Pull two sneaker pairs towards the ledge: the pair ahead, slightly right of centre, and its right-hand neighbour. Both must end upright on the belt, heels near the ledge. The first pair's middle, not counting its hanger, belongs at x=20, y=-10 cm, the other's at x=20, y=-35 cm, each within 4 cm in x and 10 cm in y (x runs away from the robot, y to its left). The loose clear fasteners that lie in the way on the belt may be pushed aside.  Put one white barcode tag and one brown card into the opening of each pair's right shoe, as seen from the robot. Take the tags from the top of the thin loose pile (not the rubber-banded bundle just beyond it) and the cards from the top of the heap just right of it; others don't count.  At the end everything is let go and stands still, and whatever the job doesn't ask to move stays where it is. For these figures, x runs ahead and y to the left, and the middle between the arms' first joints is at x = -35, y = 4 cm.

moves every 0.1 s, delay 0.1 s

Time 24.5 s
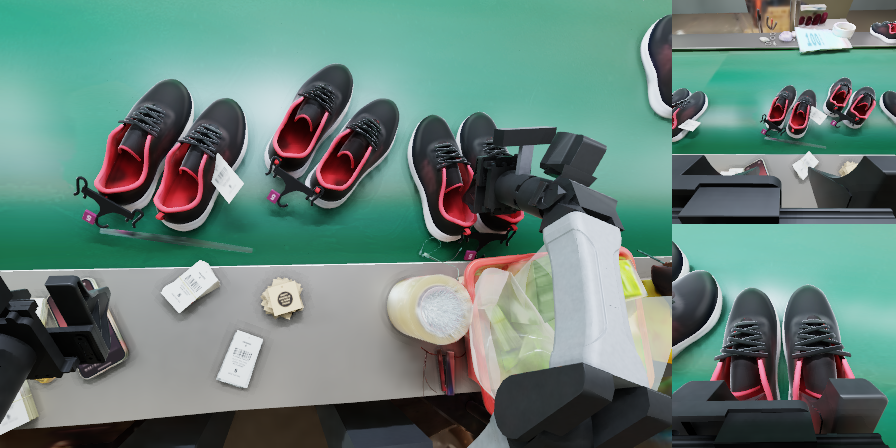C576 R593659298494587549599501512041 L442607252497566575600502503073

R499498497500500500516
R499499495500500500516
R500479495504500499514
R500469489504500498500
R498474481501500499500
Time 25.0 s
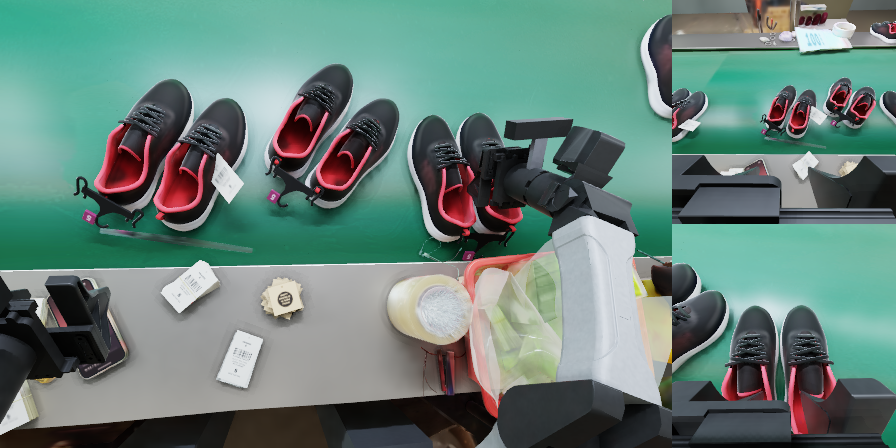C576 R593649301496582558599496512056 L442607252497566575600502503073

R499483477499500500500
R499503476494500501500
R500519477491501502500
R497531479488502503500
R492535480487502503500
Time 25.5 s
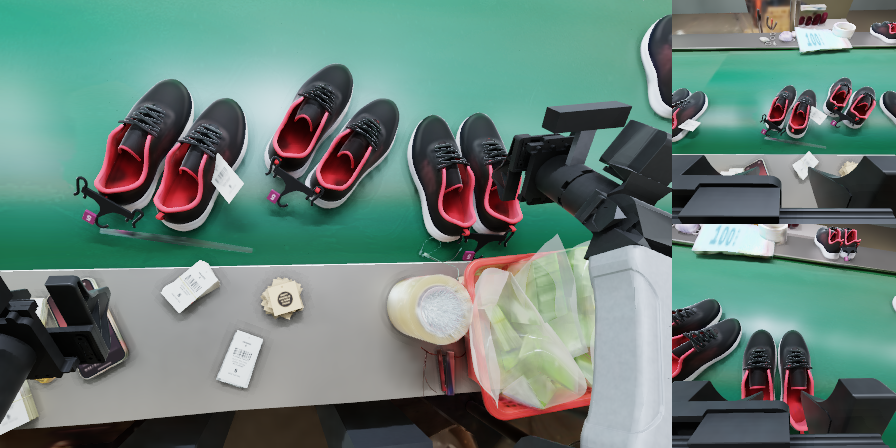C576 R593630301499573569599490511057 L442607252497566575600502503073

R478534481488505504500
R465531483489508504500
R464528485490508503500
R458526490491509503500
R460527490491511502500
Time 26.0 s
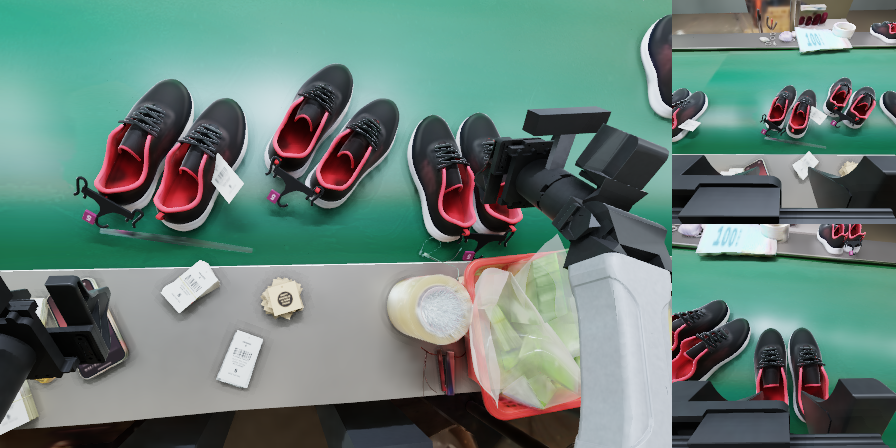C576 R584631300499573569599494508057 L442607252497566575600502503073

R462531487490513502500
R461532486490514502506
R460532486490514502506
R462531487490515501500
R463530487490515500500
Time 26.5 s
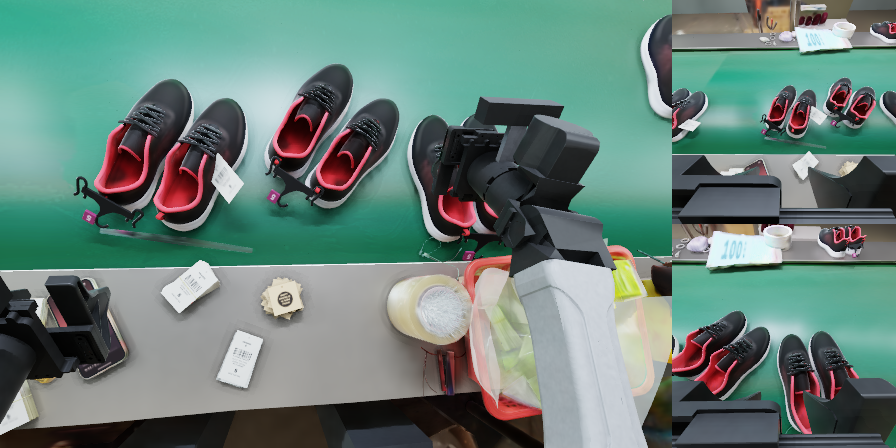C576 R565630301502571571600497500063 L442607252497566575600502503073

R464531486490516500500
R466532485490516500500
R466533484489516499500
R466533485489516498500
R467532486490515498500
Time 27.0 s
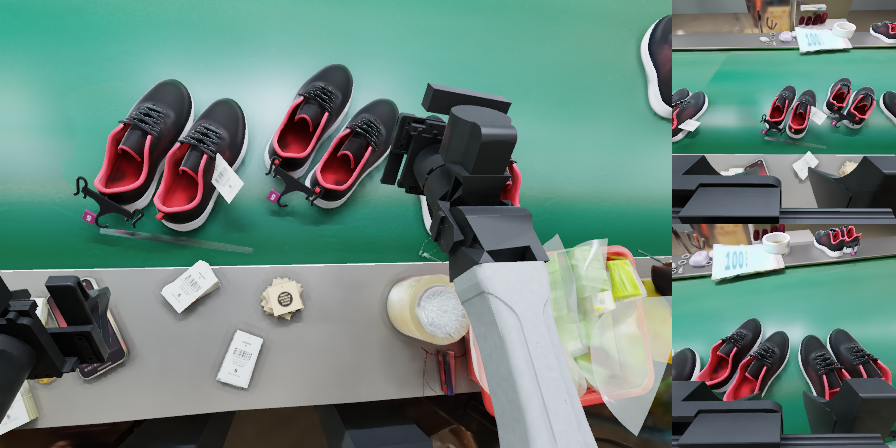C576 R548629303507569572599501490062 L442607252497566575600502503073

R467532487490515497505
R468533488489516497505
R469537489488516496500
R469546487485516495500
R471556484483515494500
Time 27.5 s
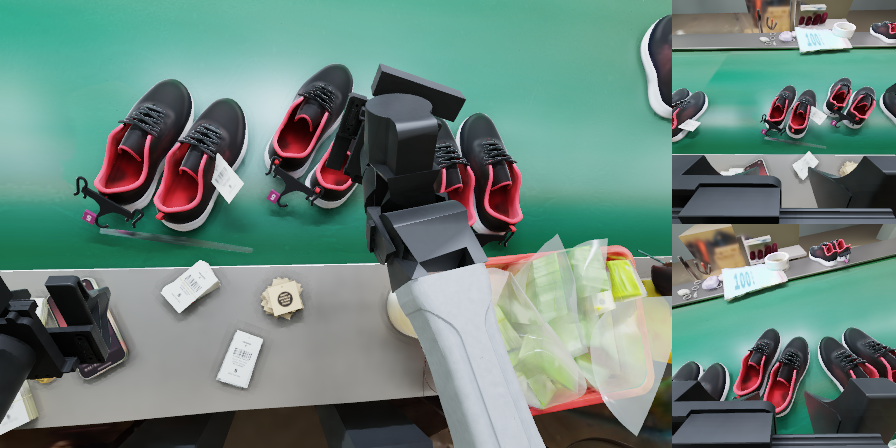C576 R529622305512563577597508479068 L442607252497566575600502503073

R475560482481515493500
R488559481481513492500
R493556482482512491500
R498554482482511490500
R498553483483510490500
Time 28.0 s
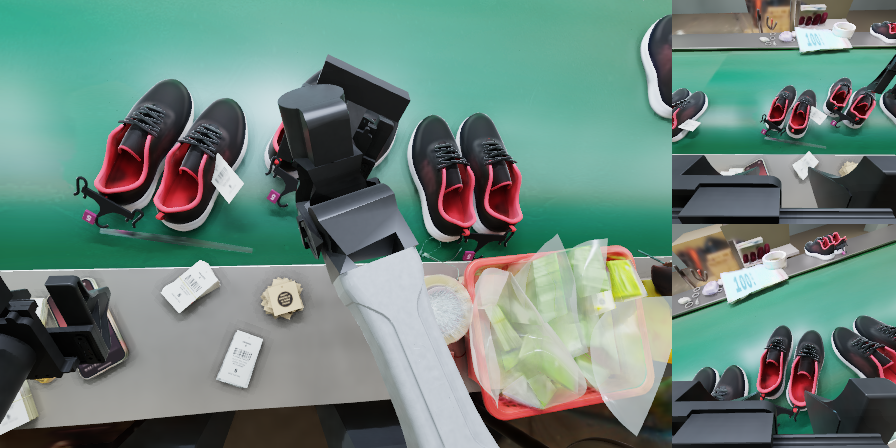C576 R513622306517563575594512468067 L442607252497566575600502503073

R496555482482508489500
R498557481482507489500
R500556482482506489500
R503556482482506489500
R504555483483506488500
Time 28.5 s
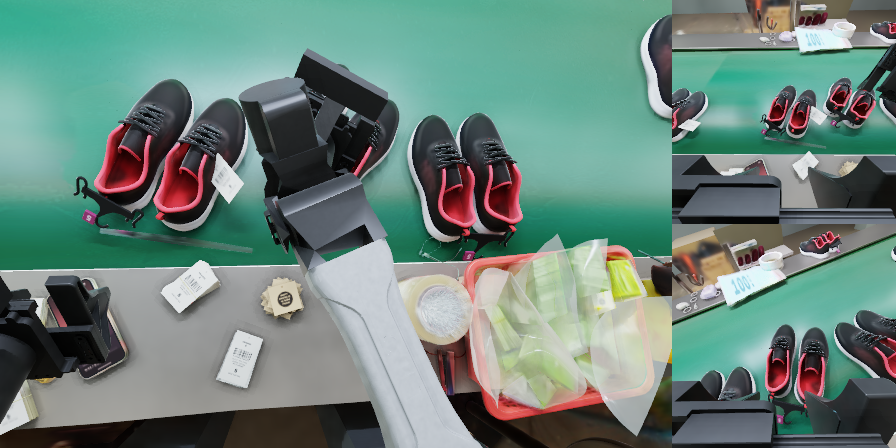C576 R508622306521563574592513463067 L442607252497566575600502503073

R504555483483505488500
R503555482483505488500
R506555482483504488500
R508555483483504488500
R511555483483503488500
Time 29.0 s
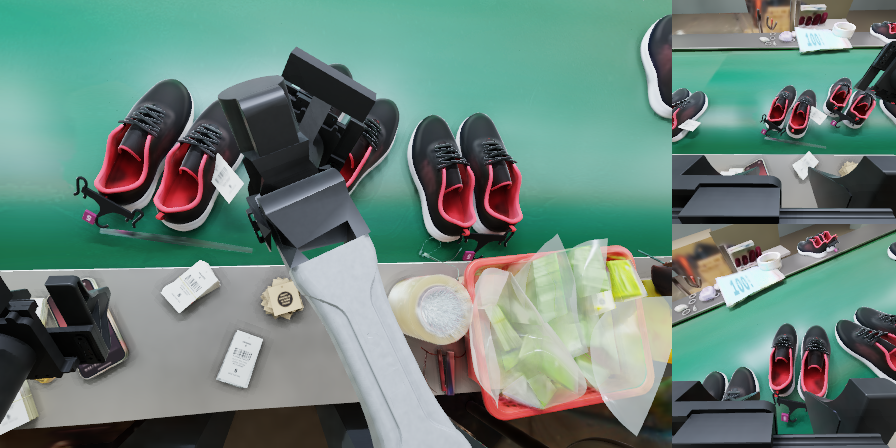C576 R505622306523563574591514460067 L442607252497566575600502503073

R512554484483503488500
R511554484483503488500
R511554484483503488500
R510551484484502489500
R508542485486501491500
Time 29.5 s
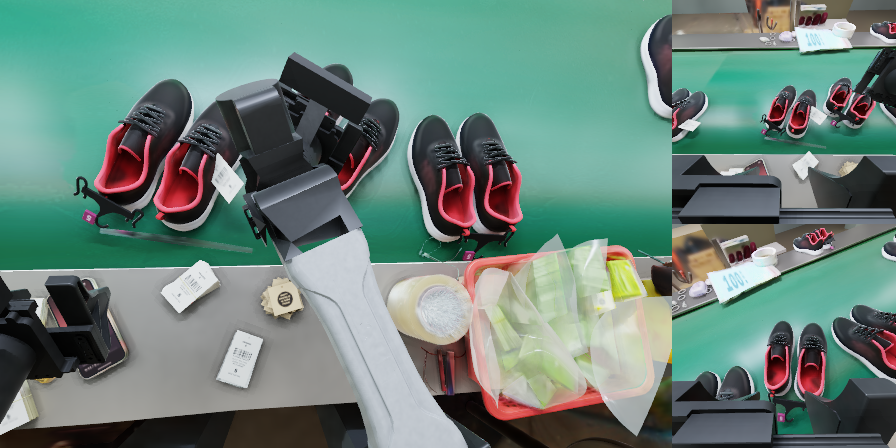C576 R506627305527566570590508458067 L442607252497566575600502503073

R506526487490500494500
R505513491494500497500
R503505495497500499500
R501503498
R501502499
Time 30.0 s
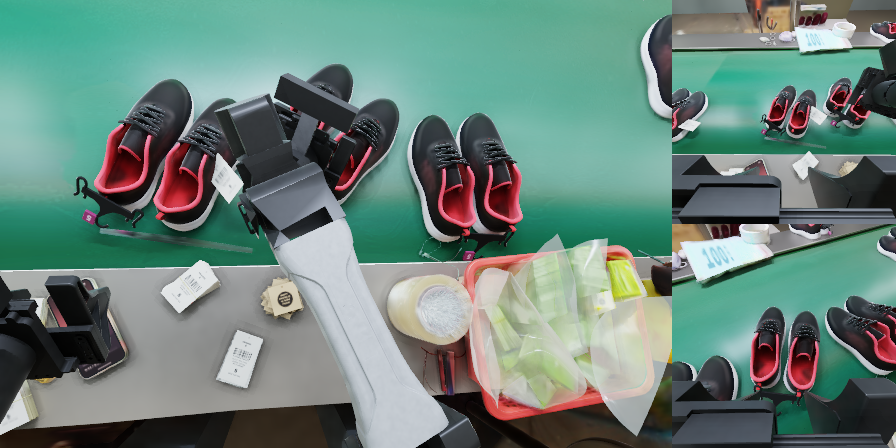C576 R508635302531571563590498457067 L442607252497566575600502503073

R500502500
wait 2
R505510512500500500505
R510518523501499500505
R514525533
R517524542503498501500
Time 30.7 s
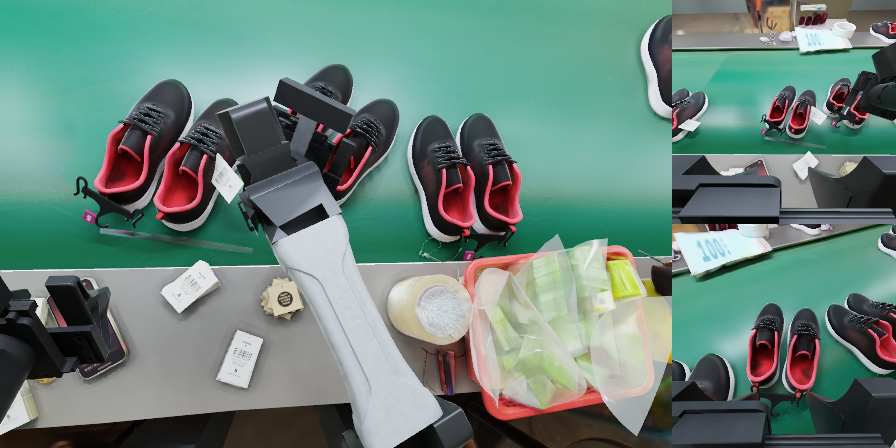C576 R508640302533572561590496457073 L442607252497566575600502503073

R517517547506498502500
R511504541507497503500
R503497532508496503500
R496495525507496503500
R496501522507496503500
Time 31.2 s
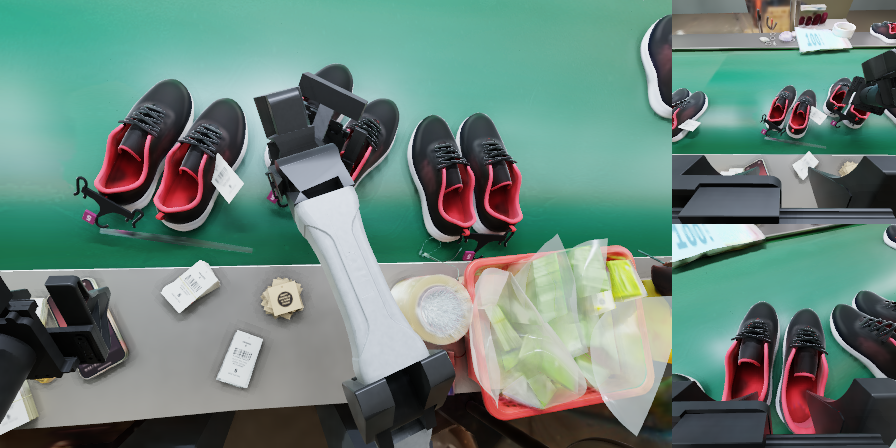C576 R516650312535572560589494456072 L442607252497566575600502503073

R497508521506496503500
R498512519505496503500
R499511515503497502500
R501512515503498502500
R502511514502498502500
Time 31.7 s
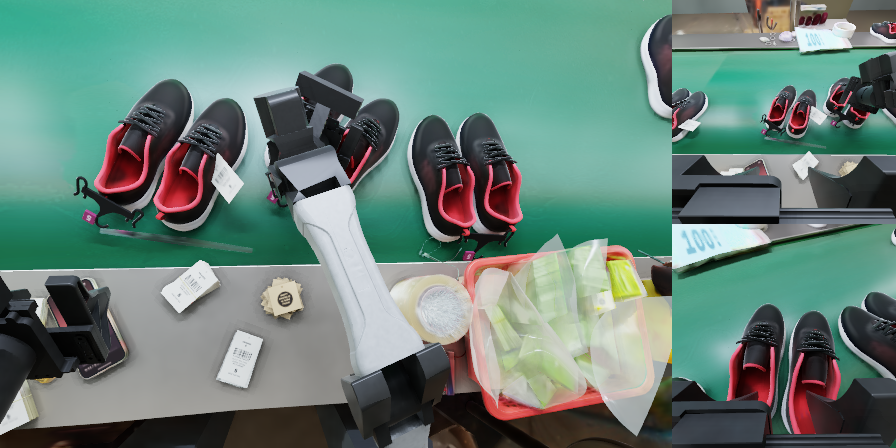C576 R514653315533571563590496457072 L442607252497566575600502503073

R502508514503498502500
R503507514503498502500
R503508513503498502500
R503510513502498502500
R503511512502498502500
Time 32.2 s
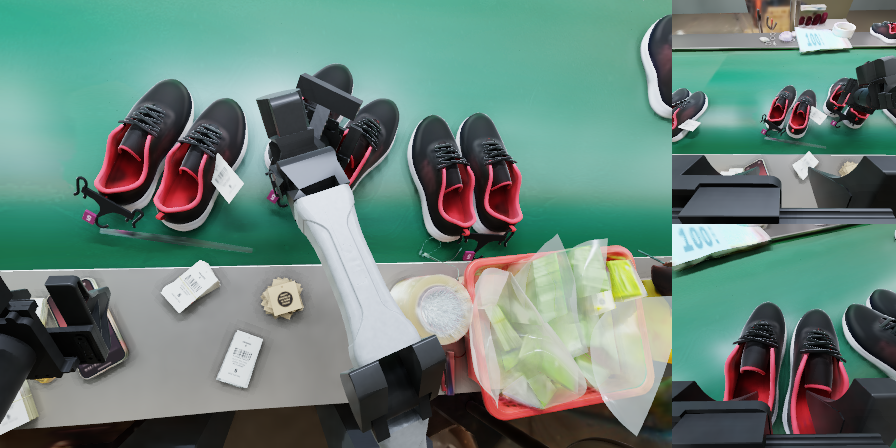C576 R515656317533570563590497457072 L442607252497566575600502503073

R502509510502498501500
R502506508
R501506507
R501505506
R501505506
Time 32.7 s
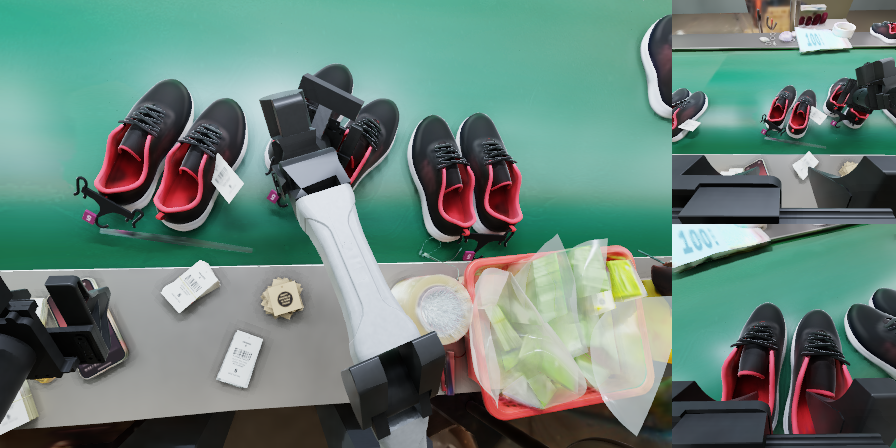C576 R515658318532570564590498457072 L442607252497566575600502503073

R501505505
R501504504
R500504502
R501503501
R501503501
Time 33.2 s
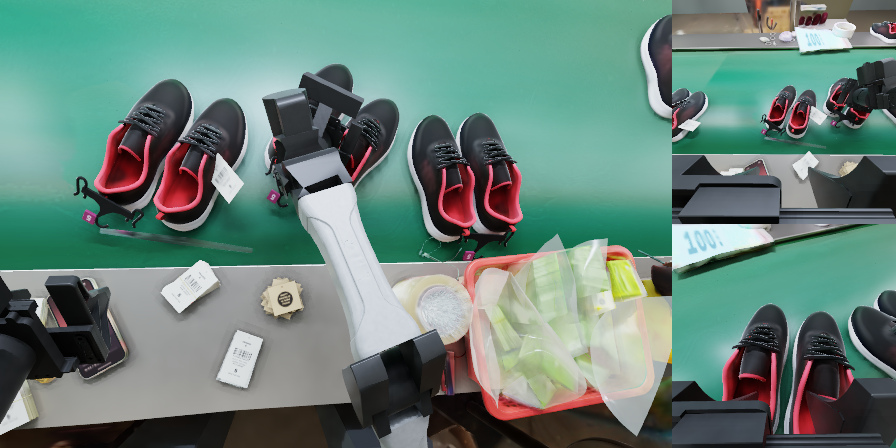C576 R515658319530569565591498459072 L442607252497566575600502503073

R501503500
R501503500
R501503500
R501503499499500500462
R501503499499500500462
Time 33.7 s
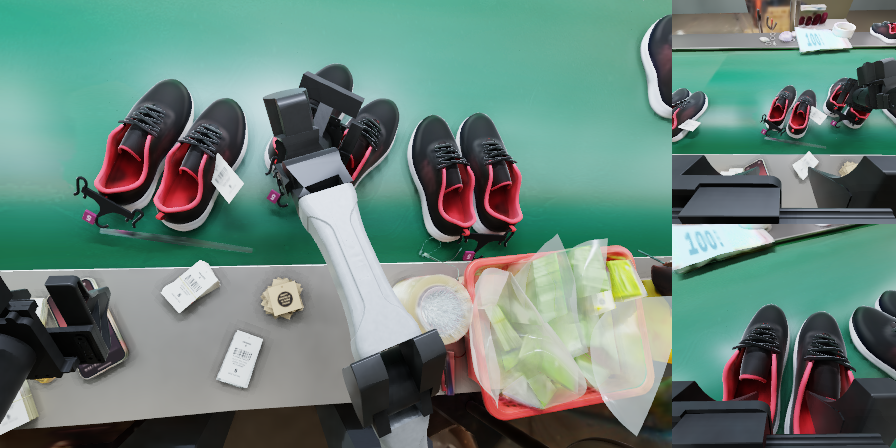C576 R515658320530569566591499459072 L442607252497566575600502503073

R500501499499500500473
R496502495497497499487
R497496492497498499487
R498491490497498499487
R500490479497494499490
R502489469497490499490
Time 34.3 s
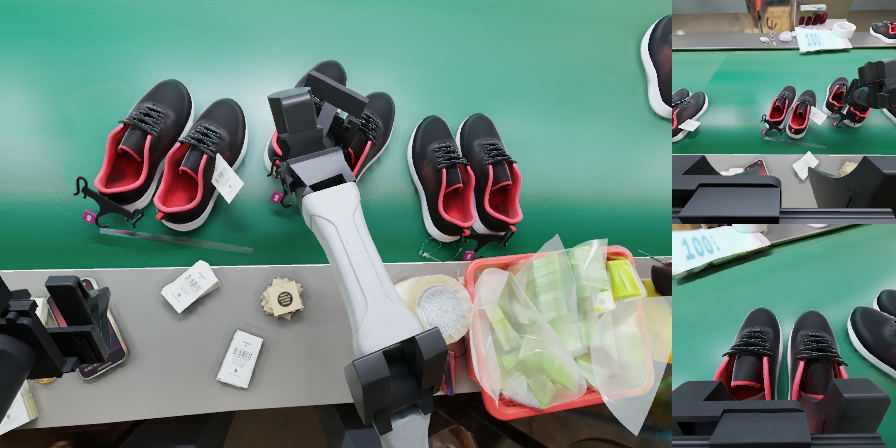C576 R517658321531568566590501457045 L442607252497566575600502503073

R504489457496486498490
R503489451495484498490
R503489450495484498490
R503489454495485497490
R503489461495487497490
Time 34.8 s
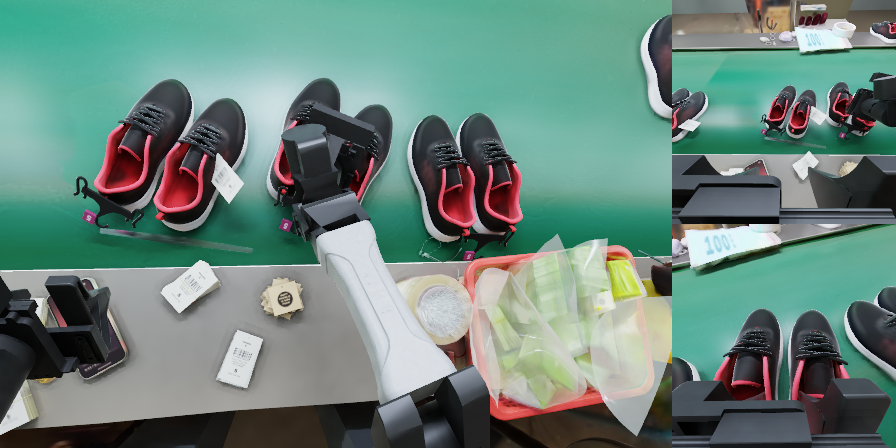C576 R518658309521567571595503469044 L442607252497566575600502503073

R503488466495488497490
R503489469495489497490
R504489470495490496490
R504489472495491496490
R504489473495492496490
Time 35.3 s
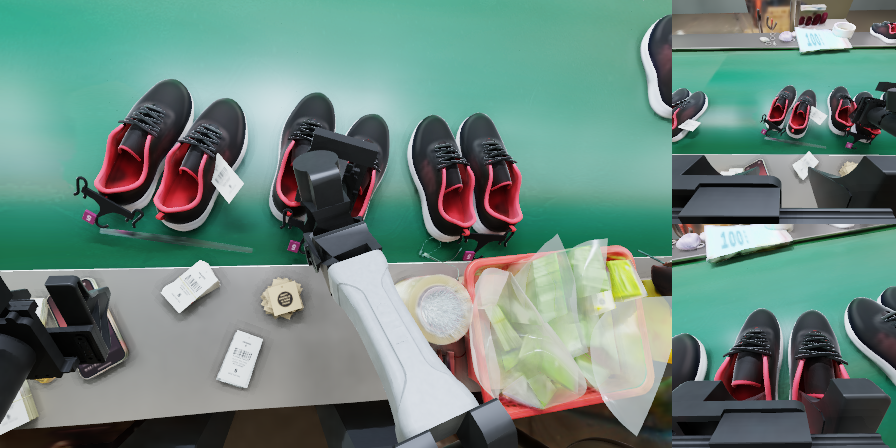C576 R518658302514567573597503478044 L442607252497566575600502503073

R504489476495494496490
R504492478494495496490
R504495480495495496490
R504497480495496496490
R504497480494496496490
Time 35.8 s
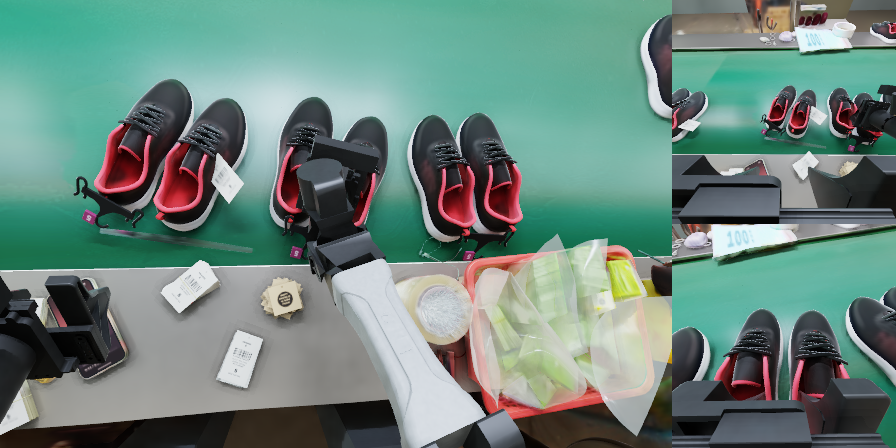C576 R518658300511566574598503482044 L442607252497566575600502503073

R504497480493497496490
R504497480493497496490
R504497480493497496490
R505497480493497496490
R505497480493497496490
R504497481493497496490
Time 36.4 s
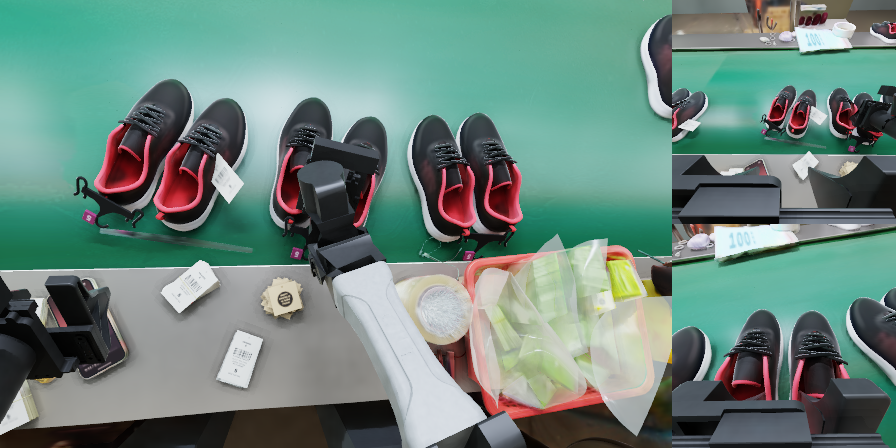C576 R518658300511566574598504483044 L442607252497566575600502503073

R504497481493497496490
R505498483494498496490
R505498487495498496490
R504498492496499497490
R503498496498500498490
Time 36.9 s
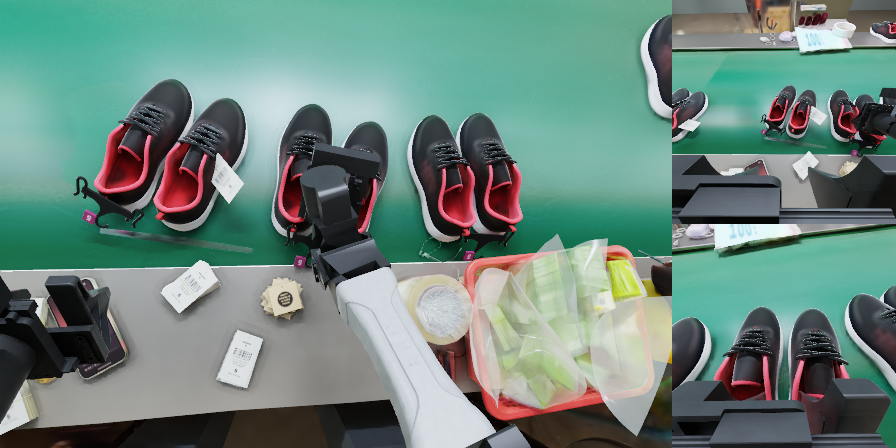C576 R519658296510569572599501485044 L442607252497566575600502503073

R503499498
R502499500
R502499501
hold
R501499501
hold
R501499501
R502499501
R501499501
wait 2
R501499501
R501499501
R501499501500501499514
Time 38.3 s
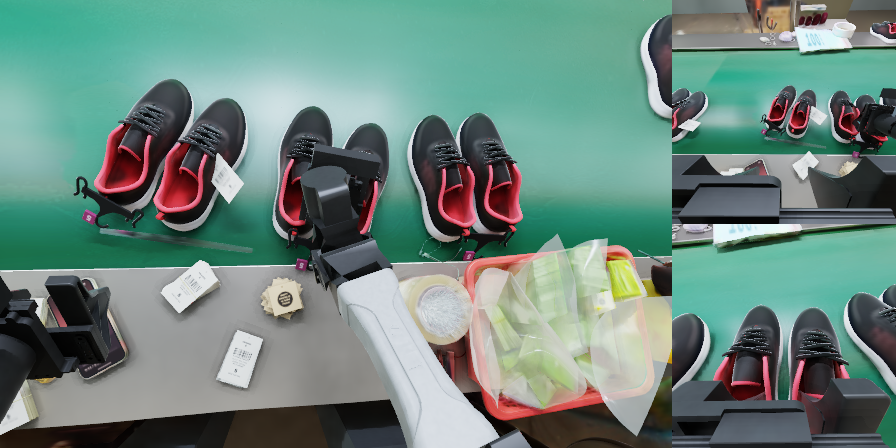C576 R519658295510570570599500486044 L442607252497566575600502503073

R500499500501501499514
R499477501506501501512
R491453506512500507500
R492440504515500508500
R490434505518501510500
